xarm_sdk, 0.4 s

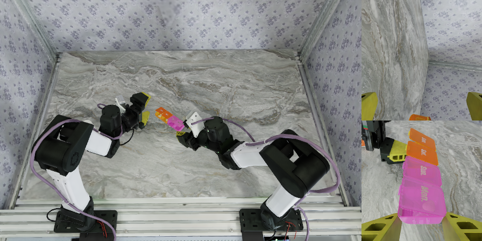R 301 -19 91, 57 71 -42, 78 -62 0, 38. L 398 114 102, 76 -61 -23, 19 -14 97, 83. Camera -164 -15 963, 50 0 -87, -1 -100 -1
right.set_servo_cartesian([300.5, -18.8, 91.1, -179.9, -65.0, 51.2])
right.set_gripper_position(344)
left.set_servo_cartesian([397.7, 113.8, 102.5, 103.3, 0.6, 51.4])
left.set_gripper_position(757)

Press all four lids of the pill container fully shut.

right.set_servo_cartesian([299.6, -18.7, 89.4, -180.0, -64.6, 50.9])
right.set_gripper_position(0)
left.set_servo_cartesian([381.5, 92.5, 100.4, 103.6, 0.3, 51.8])
left.set_gripper_position(767)
